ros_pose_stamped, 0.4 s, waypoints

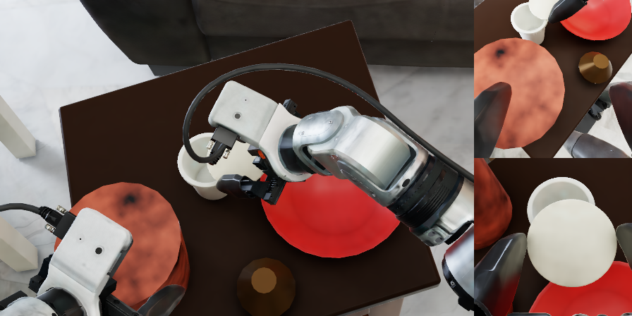R 366 -22 843, 46 53 -72, 75 -66 -1, 68. L 248 103 921, 45 -53 -72, -77 -64 0, 77. Camera 4 1 1607, 43 -2 -90, -27 -96 -10
right_pose: {position: {x: 0.3661, y: -0.0220, z: 0.8429}, orientation: {x: -0.845, y: -0.381, z: -0.341, w: 0.158}}
right_gripper: {position: 0.0679}
left_pose: {position: {x: 0.2478, y: 0.1030, z: 0.9209}, orientation: {x: 0.840, y: -0.391, z: 0.340, w: 0.159}}
left_gripper: {position: 0.0768}

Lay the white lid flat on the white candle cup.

right_pose: {position: {x: 0.3678, y: -0.0207, z: 0.8467}, orientation: {x: -0.842, y: -0.381, z: -0.348, w: 0.158}}
right_gripper: {position: 0.0274}
left_pose: {position: {x: 0.2489, y: 0.1046, z: 0.9209}, orientation: {x: 0.840, y: -0.389, z: 0.344, w: 0.160}}
left_gripper: {position: 0.0780}
